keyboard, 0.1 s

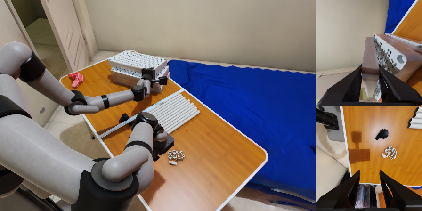R 2 701 397, 0 100 0, 72 0 70, 50. L -34 705 931, 26 20 94, -2 98 -21, 35. Camera 860, 0 73 69, 100 0 0

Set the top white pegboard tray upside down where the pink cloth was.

L> a1 s2 i1 x35
